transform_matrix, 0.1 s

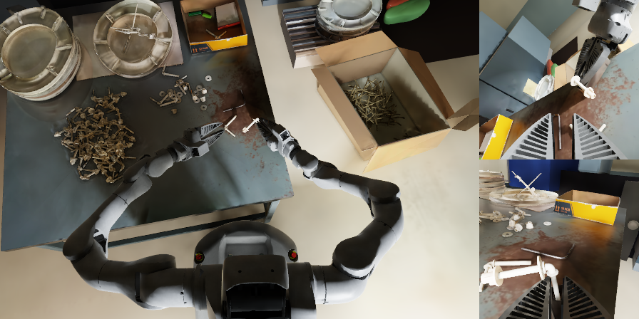R 667 -66 53, 77 52 -38, 59 -81 9, 14. L 593 105 151, 61 -67 -42, -69 -19 -70, 24. Camera 4 30 1389, 34 0 -94, -2 -100 0
right matrix: 0.263 0.587 0.766 0.667 0.291 -0.805 0.517 -0.066 0.920 0.087 -0.382 0.053; gripper: 0.014
left matrix: -0.383 -0.691 0.613 0.593 -0.720 -0.192 -0.667 0.105 0.579 -0.697 -0.424 0.151; gripper: 0.024

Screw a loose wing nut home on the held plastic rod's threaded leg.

right matrix: 0.264 0.587 0.766 0.666 0.297 -0.805 0.514 -0.066 0.918 0.092 -0.386 0.051; gripper: 0.009
left matrix: -0.238 -0.763 0.601 0.605 -0.712 -0.284 -0.642 0.100 0.660 -0.581 -0.476 0.141
